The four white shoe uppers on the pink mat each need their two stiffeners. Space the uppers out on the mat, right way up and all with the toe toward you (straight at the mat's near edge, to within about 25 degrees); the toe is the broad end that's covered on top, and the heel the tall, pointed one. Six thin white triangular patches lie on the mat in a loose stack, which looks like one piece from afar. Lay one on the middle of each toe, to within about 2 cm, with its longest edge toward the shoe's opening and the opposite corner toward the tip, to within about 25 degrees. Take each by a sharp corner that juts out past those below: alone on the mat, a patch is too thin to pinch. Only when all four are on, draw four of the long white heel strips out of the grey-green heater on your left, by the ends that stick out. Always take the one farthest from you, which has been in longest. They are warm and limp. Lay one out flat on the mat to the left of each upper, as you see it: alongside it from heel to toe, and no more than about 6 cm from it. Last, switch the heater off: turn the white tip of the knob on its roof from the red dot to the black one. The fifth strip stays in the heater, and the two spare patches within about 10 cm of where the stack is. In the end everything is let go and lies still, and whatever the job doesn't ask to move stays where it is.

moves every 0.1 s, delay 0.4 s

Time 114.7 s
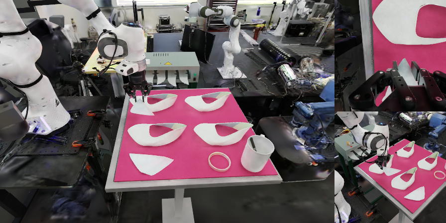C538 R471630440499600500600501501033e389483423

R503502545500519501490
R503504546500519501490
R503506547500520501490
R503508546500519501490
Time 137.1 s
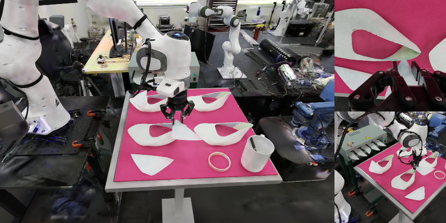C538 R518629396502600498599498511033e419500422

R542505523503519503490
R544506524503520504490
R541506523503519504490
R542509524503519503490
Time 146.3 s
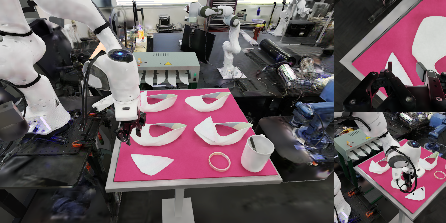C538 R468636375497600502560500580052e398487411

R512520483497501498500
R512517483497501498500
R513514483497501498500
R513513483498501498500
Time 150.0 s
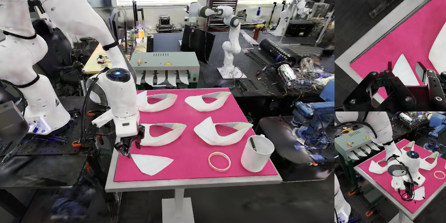C538 R469647371500600500559500581052e409493409

R500505500
R500509500
R500511500
R501513499
R502515498
R503517497
R503517497
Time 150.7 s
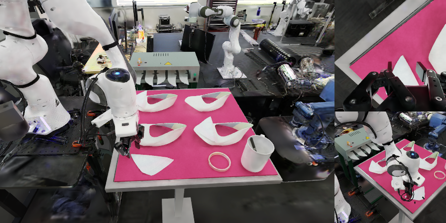C538 R469648372500600501559499581052e409493408

R503517496
R504517496
R504514496
R505512496
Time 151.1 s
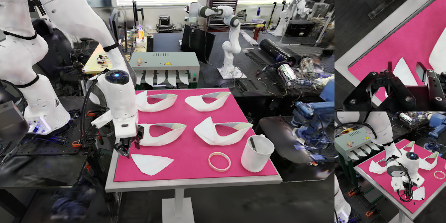C538 R468650372500600502559499581052e410493408

R506510496
R506509496
R506508495
R506508495
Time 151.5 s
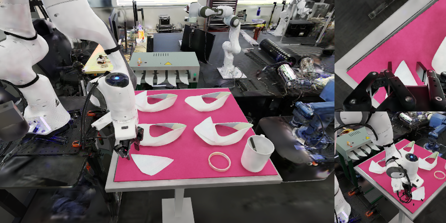C538 R468652372500600501559499581052e411494407

R506508496
R505506497
R503504498
R501502499
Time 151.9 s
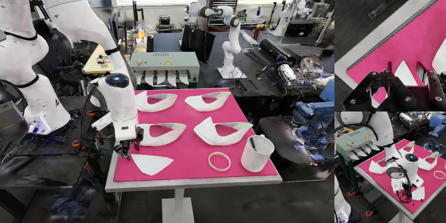C538 R468652372500600501559499581052e412495407

hold
R500498501
R499497501
R499498501
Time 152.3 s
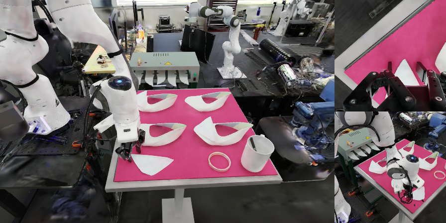C538 R469654371499600500559500581052e414496407

R499498501
R499498501
R499498501
R499498501
R499498501
R499498501
R499498501
R499498501
R499498501
R498498501
R498499501
R498500501
R498500501500499501460
R498500501500499501460
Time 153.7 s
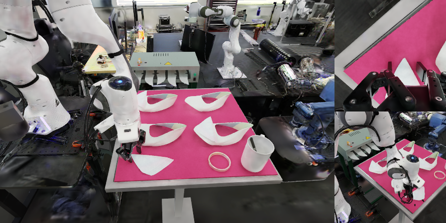C538 R470654371500600500559500581052e414496407

R499500500500500501460
R499500500500500501461
R500500501500499501469
R500500501500499501469
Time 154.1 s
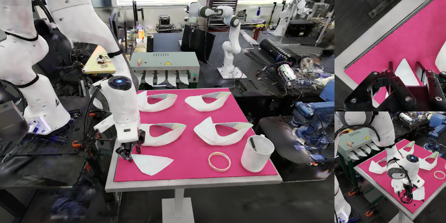C538 R469654371500600500558500581039e414496407

R500500501500499501469
hold
hold
hold
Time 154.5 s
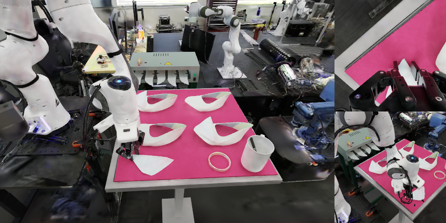C538 R469654371500600500558500581031e414496407

hold
R500493499
R500487499
R501468499
R502452500
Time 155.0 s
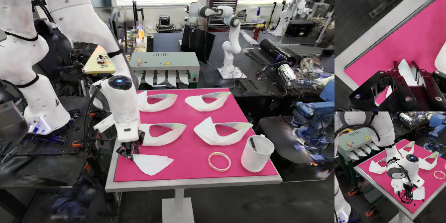C538 R469654371499600500558500582031e413496407

R502436501
R500427503500503498490
R498445504500503498490
R496466506501503498490
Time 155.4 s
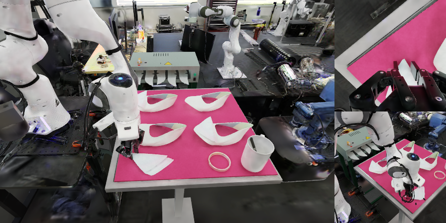C538 R469648370498600500556501583031e409493408

R495486505
R497498503
R499502502
R501502501
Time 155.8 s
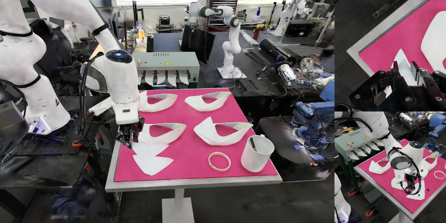C538 R470631370499600500557501582031e397487410

R502501500
R502501498
R502501497
R502501497
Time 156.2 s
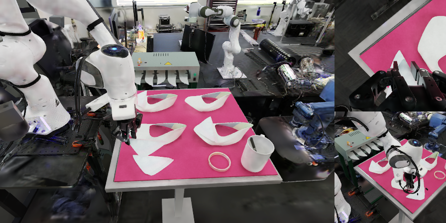C538 R469630372498600501558500582031e393485410

R502501498
R503501499
R502501499
hold
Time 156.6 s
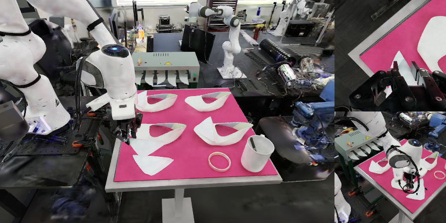C538 R469630372498600501558500581031e393485410

hold
hold
hold
hold
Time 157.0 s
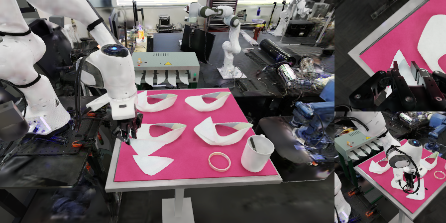C538 R469630371499600501558500581031e393485410

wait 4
R509500512500504500490
R517500523500508500490
R525500534500511500490
R531500539500513500490
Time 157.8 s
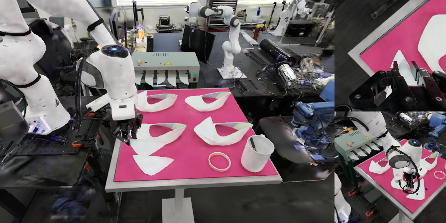C538 R469630371499600500558500581031e394485410

R534500540500514500490
R526501528500511500490
R526501527500512501490
R527501529501513501490
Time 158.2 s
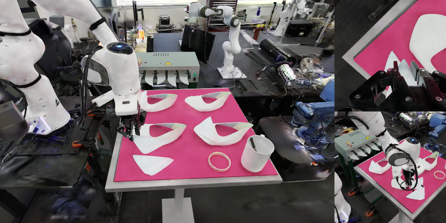C538 R474630379500600500565500576030e395486412

R530500534501514501490
R524500529501511501490
R525501532502512502490
R525501533502513502490
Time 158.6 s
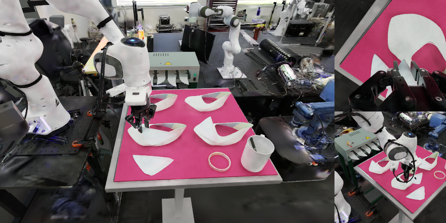C538 R481630389500600499574500567030e398487415

R528501538502515503490
R522501532503512503490
R523501534503512503490
R525501534503513503490
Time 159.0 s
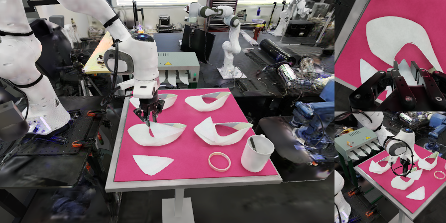C538 R489630397502600498581500559030e402488418

R527500538503515503490
R522500532503512503490
R523501534503512503490
R524502536503513504490
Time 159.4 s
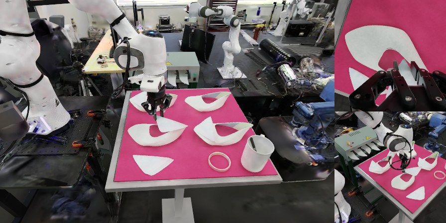C538 R496630407502600498587499549030e405490422

R527501540503515504490
R522501533502512504490
R523502535502512503490
R524502536502513503490
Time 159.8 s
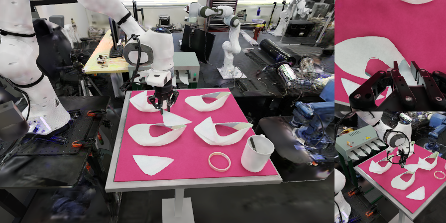C538 R503630416503600498593498538030e409492426

R527502540503515503490
R522502534503512504490
R523502535503512504490
R524502537503513504490
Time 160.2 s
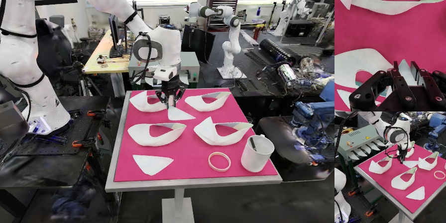C538 R510630425503600497596498526030e413496430

R527502541503514504490
R522502534503511504490
R523503536503512504490
R524503537503513504490
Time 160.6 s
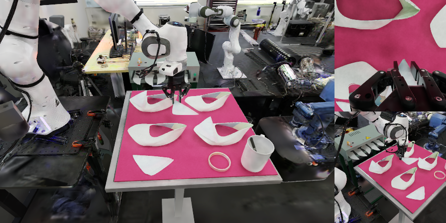C538 R516630434503600497599498516030e416499434

R527502542503515503490
R521502535503511503490
R522503537503512504490
R523503538503513504490
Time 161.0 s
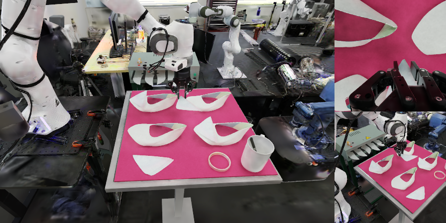C538 R524630444503600497600498503030e420504439

R527502541503514504490
R522502535503511504490
R523505536503511504490
R524508538503513504490
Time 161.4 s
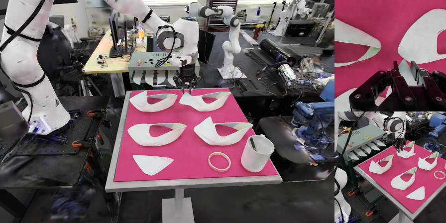C538 R531630453503600498600497491030e424509443

R525509539503513504490
R521509534502511504490
R515516526502508504490
R510521519503505504490
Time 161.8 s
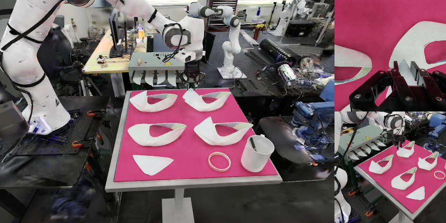C538 R538630463503600498598497479030e428516447

R506523513503504504490
R503521511503503504490
R502517509503503504490
R502513509504502503490
